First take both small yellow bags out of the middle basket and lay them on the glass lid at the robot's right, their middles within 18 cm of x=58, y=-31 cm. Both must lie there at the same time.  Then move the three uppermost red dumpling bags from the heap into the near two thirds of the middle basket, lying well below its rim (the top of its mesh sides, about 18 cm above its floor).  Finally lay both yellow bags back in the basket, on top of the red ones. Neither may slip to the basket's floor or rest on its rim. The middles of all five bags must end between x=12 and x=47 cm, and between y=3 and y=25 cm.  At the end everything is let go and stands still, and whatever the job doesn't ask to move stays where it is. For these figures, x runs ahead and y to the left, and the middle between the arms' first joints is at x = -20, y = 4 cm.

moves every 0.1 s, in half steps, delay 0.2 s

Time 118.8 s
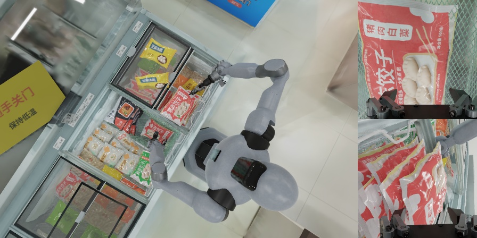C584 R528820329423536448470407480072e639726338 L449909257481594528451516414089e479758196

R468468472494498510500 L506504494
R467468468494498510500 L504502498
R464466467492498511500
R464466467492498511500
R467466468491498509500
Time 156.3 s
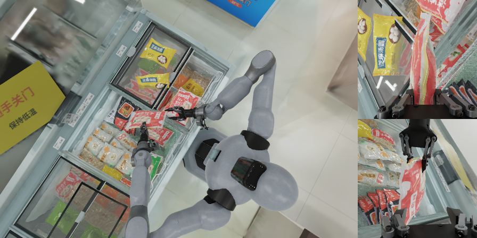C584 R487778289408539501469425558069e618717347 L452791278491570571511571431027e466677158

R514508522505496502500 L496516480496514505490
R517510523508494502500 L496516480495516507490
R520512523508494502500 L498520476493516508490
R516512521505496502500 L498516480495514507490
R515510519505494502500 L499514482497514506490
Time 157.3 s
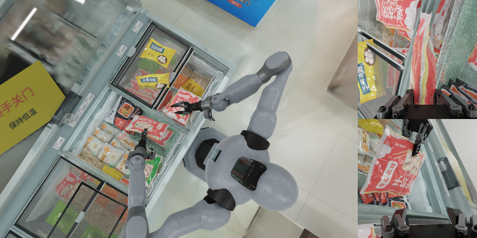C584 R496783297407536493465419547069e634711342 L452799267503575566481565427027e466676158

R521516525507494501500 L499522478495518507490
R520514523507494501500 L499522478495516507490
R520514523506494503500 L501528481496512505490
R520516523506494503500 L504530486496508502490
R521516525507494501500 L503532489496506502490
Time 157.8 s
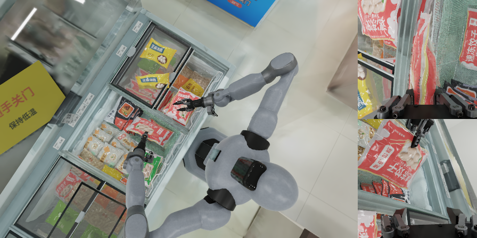C584 R500785301407534489465415540069e640710340 L452804262508578562466561428027e466676160

R520514523507494501500 L504530491496506502490
R517510518505494502500 L502526492496506502490
R518512520505494502500 L503526496
R519514522506494503500 L504530500
R521516525506494503500 L505534502
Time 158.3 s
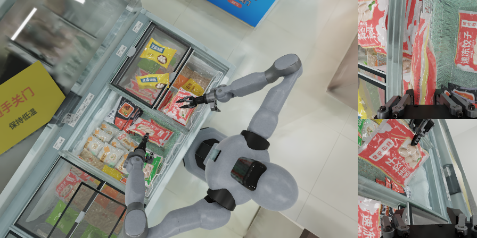C584 R505788305407533485464413533069e644709338 L453810261510579560461559429027e464678163

R521516522507494501500 L506534503
R521514525507494501500 L505532504
R521514522506492503500 L505532504
R521516525508494502500 L505532504
R518514520506496499500 L505526504
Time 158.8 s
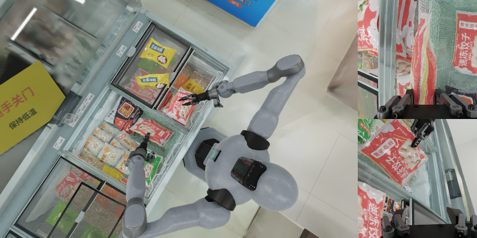C584 R510791310407532480464410525069e646708336 L454817261510580560461558429027e463683166

R517510518505494502500 L506526503
R518510520506492503500 L506528506
R521516525505494502500 L506532503
R522516524505494502500 L506532503
R522516524508494502500 L505534504
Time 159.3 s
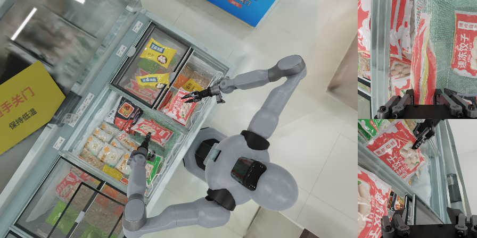C584 R514794314408531476464408518069e647707336 L454824262510580560461558429027e461688169

R522516524508494502500 L506532506
R521514522505494502500 L506532506
R518512520504494500500 L506526503
R517512518505494502500 L506526503
R518512520506494503500 L505530504
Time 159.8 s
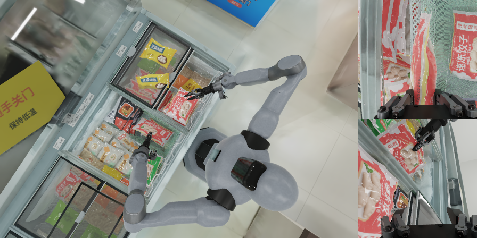C584 R519798319409530471465407511069e648707335 L455831263510580560461558429027e460693173

R520516521507494501500 L505532504
R520516521507492501500 L506532503
R520514521506492503500 L506532503
R520516521506492503500 L507532505
R522516520507492501500 L505532504
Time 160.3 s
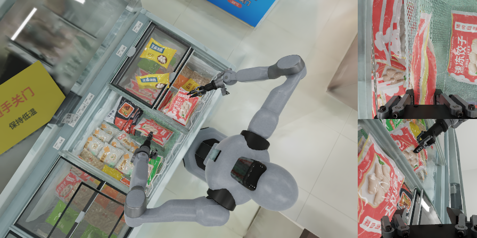C584 R524800323410530467467406504069e647708336 L456838264510580560461558429027e459698176

R516512516506494499500 L505526504
R516512516505496502500 L504528503
R516512516504494503500 L505530504
R520518516505492502500 L505532502
R520518519507492501500 L506532503
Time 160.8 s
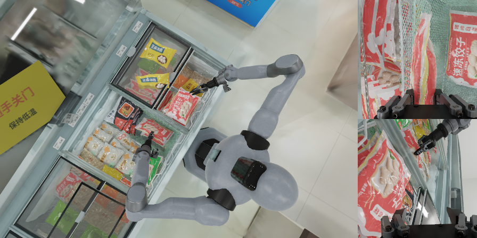C584 R528803328412530463469405497069e645708337 L456844264510580560461558429027e459704179

R520518519505492502500 L505532504
R520516519505492502500 L505534504
R521520518505494502500 L504534503
R520518519505494502500 L505532502
R516522512504494500500e495516503 L506532503
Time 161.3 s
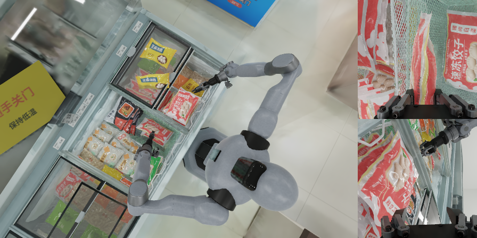C584 R533807332414530459472405490069e642710338 L457852265510580560461558429027e459710182

R512522509502494499500e493518504 L505532504
R512522505500494500500 L504532503
R508522507503494501500 L504532503
R510524506 L505532504
R509520504502496499500 L505528504
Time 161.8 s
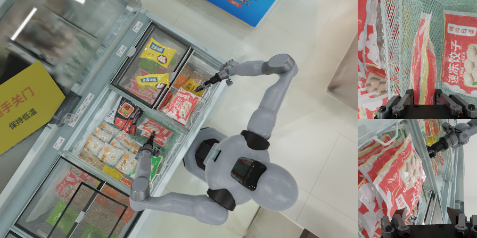C584 R536812334416530455473405487069e640713340 L458858265510580560461558429027e460716184

R510518501 L504528503
R506514503500496500500 L504530503
R507516501 L506532503
R506516503500496500500 L506532503
R507516501 L506532503
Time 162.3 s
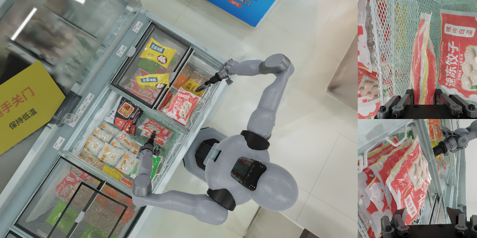C584 R538816335418531452473405484069e636716341 L458866266510580560461558429027e462723187

R506516503 L505532502
R507514501499496498500 L506532503
R505514502 L506530503
R504510503 L505522502
R504508500 L505520502
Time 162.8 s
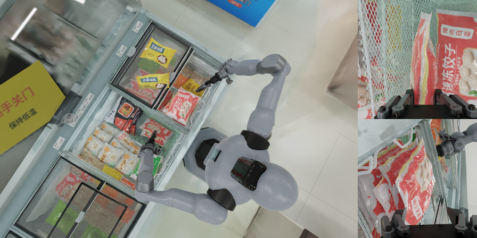C584 R539820335419531450474405484069e634718342 L458873266510580560461558429027e463729189

R504506500 L505520502
R502506499500498500500 L506520503
R503506501 L505520502
R503506501 L505518502
R504506500 L505516502
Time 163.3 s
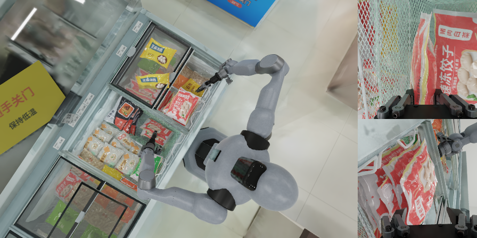C584 R540821335420531449474405484069e632719342 L459878267510580560461558429027e465734190

R504506498500498500500 L506514503
R502504499 L506514503
R502504499 L505512502
R502504499 L505512502
R504506498 L505508502
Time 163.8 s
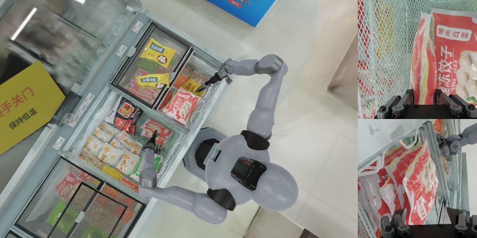C584 R540822336420531449474405484069e631720343 L459881267509580560461558429027e466737191

R503506501500498500500 L505504502e500508488
R504508500 L505502502e500508488
R503508501500496500500 L504504498
R504508500 L504506498
R503508501 L504506495
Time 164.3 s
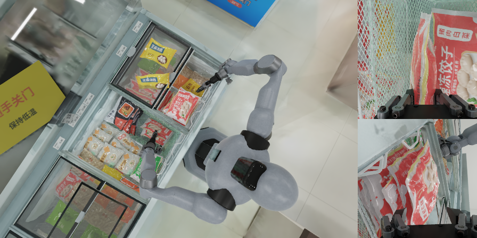C584 R541824336420531448474405484069e630721343 L459881268510579560461559429027e467738190

R506510499 L503504496
R504508500
R503506501502498499500
R503506501e487500505
R501504502e487500505
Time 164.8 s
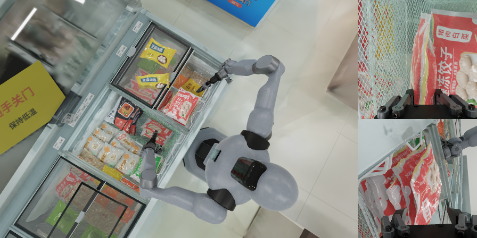C584 R542825336421531447474405483069e629722343 L459882267510580560461558429027e467739190

hold
hold
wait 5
R492504493 L500508504
R482508487499500503500 L501516506
R476512481 L502520508
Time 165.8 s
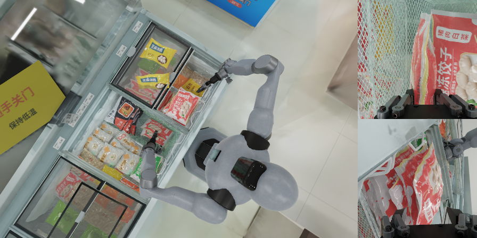C584 R542826336421531447474405483069e627722344 L459882267510580560461558429027e467739190

R479514482 L501520511503500501490
R481512486 L500520512
R486508487 L499514507
R482502485 L496506509499498503540
R480500484 L493504513497498504540
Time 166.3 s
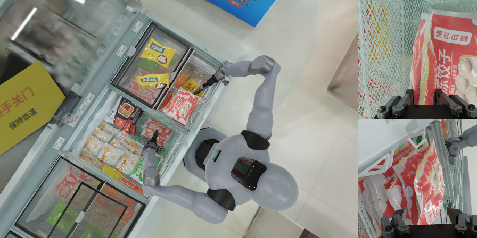C584 R536829333421530447475405483069e624724344 L460887268510579560461559429027e469744191

R475496479 L499504514497500504540
R477496483 L500506509497500504538e503508496
R480492484 L496508502496498505525e502508492
R482490487 L494510497496496505514
R482486487 L492516486492498507500
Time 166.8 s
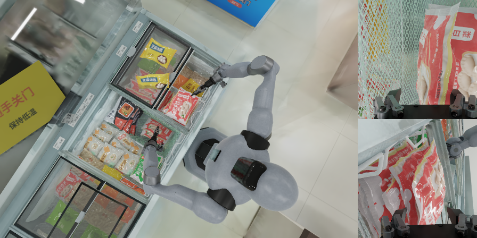C584 R532830329421532447474405482070e623725344 L459888271506581559459556428081e470745192

R480484488 L493520479489498508500
R479482486 L495522478488498511500
R475480484 L495522478488500511500
R474478482 L495520478487500509500
R476478481498498505500 L493520479485500510500
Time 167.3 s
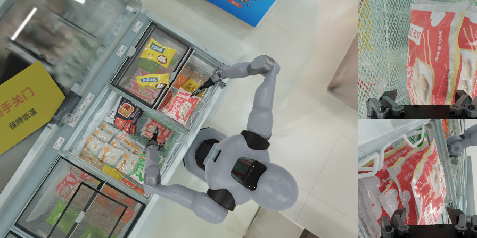C584 R531829328422533447473406482071e624724344 L456892267498585553457547423089e470746193

R478480485 L492518482485500510500e504506503
R484488488 L493518483486500508500e504508500
R485488490 L494516485489498506500
R485486490 L496516484489500506500
R486488492 L499512489491502505500
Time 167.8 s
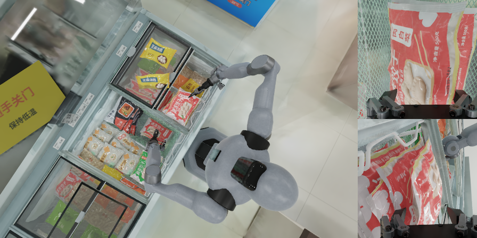C584 R527827326422532447474405482071e623723345 L453897262490590542455533417089e471746194

R486486492 L498512488491502505500
R488488491 L494512485491500505500
R488490491 L494510485491500505500e503508494
R489490492 L495510487493500504500e502510492
R489490492 L499508489495500503500
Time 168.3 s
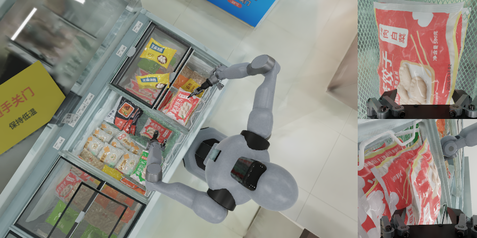C584 R526826325422532447474405482071e624723345 L451899259485593535453524415089e472747196

R489490492 L499508489495500503500
R491492491 L500506491495500503500
R492492493 L501508493494502501500
R492492493 L500508491492502502500
R489492492 L494508485493500504500e502510492
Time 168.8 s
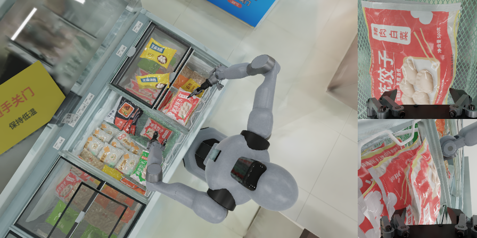C584 R525826324421532447474405482071e623723345 L450900257482593531453520414089e473748196

R488490491 L498506488e501510486
R488492491 L501506490
R492494493 L501504493
R489494492 L501504493
R488492491 L501504493
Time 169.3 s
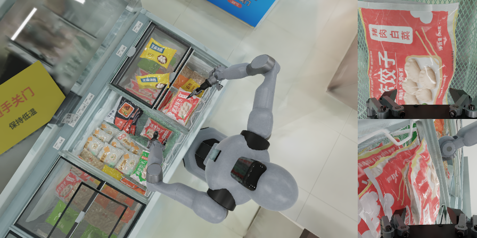C584 R524825324421531447475405482071e623723345 L450901257481594529452517414089e473749195

R489492492 L501504493
R492494493 L501504493e501508486
R492494493 L502502495e500508484
R492494493
R494494497
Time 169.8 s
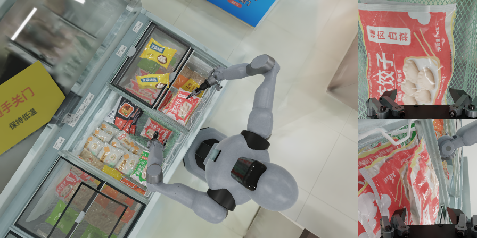C584 R523825323421531447475405482071e623723345 L450901256481594528452516414089e473750194

R496496497
R496496497
R496496497
R496498497
hold
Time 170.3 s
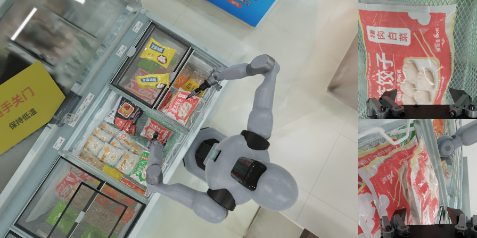C584 R522825322421531446475405482071e623723345 L450901256481594528452516414089e473750193

hold
hold
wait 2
L501462502
L502422504
L497392511
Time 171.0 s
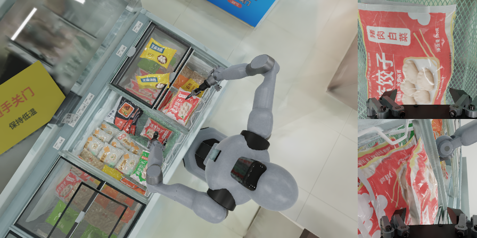C584 R521824322421530446475405482071e623723345 L450900255481594527452516413089e472748192

L501386511
L506384506
L505380504499502498500
L501378502
L502378504
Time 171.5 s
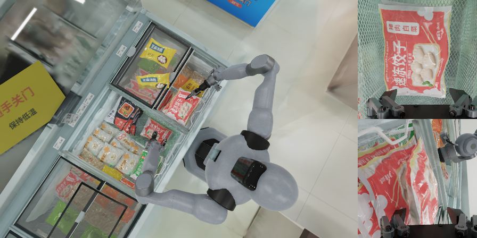C584 R521824322421530446475405482071e623723345 L450878256481594527453516413089e463730186

L504380503504500498500
L505380504504498498500e493404467
L500384509511492494500e499416457
L500390512516486491500
L499398510521480488500
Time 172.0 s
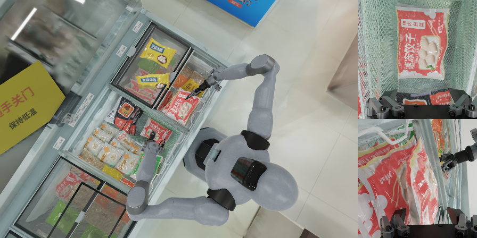C584 R521824322421530446475405482071e623723345 L451848255483595527454516413089e459707176

L504400520526478486500
L504400520527476483500
L502400520525474484500
L503398521525476484500
L503400521526476486500
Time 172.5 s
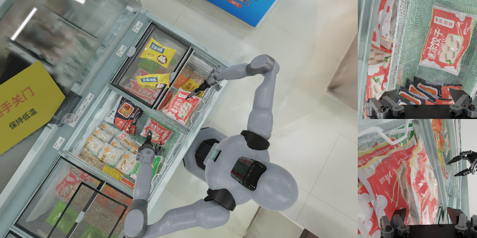C584 R521824322421530446475405482071e623723345 L452823257488590541473537411089e461696157

L502400520528476485500
L503400519527476483500
L501398518525474484500e526488443
L500398521526476486500e527490449
L502398520526476486500
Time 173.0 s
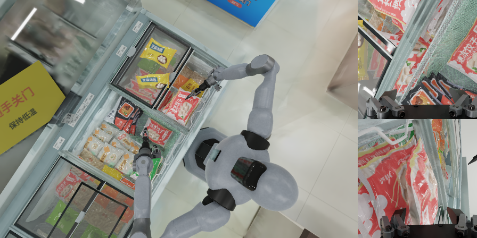C584 R521824322421530446475405482071e623723345 L453797262490580559504560420089e467693138

L501400515526476486500
L502418517521482488500
L502440512516486491500
L499466507508492498500
L499486503
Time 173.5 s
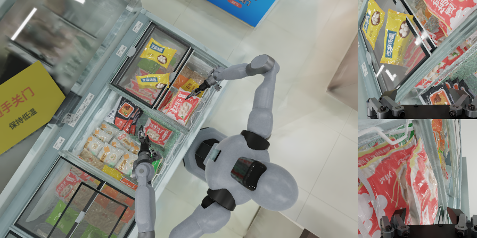C584 R521824322421530446475405482071e623723345 L453775265486568572528572437089e473693127

L499494503
L496496502
L496496502
L496496502
L498496501
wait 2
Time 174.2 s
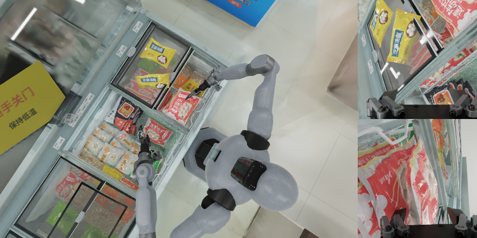C584 R521824322421530446475405482071e623723345 L454772266485567573529574439089e474693125

hold
hold
R504490503500500500460
R507482505500500500460
R506476503498500501460
R505476504498500501460
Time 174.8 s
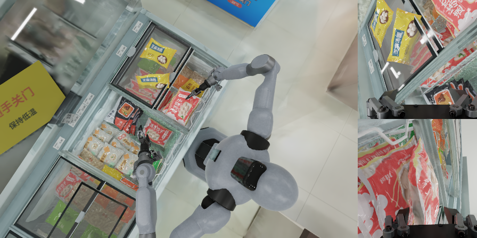C584 R522824322421531446475405482051e624722345 L453772266485566573529574439089e474693125

R508478507502500499467
R512478509502500499469
R510462510500500500469
R509448509500500500470
R504442507
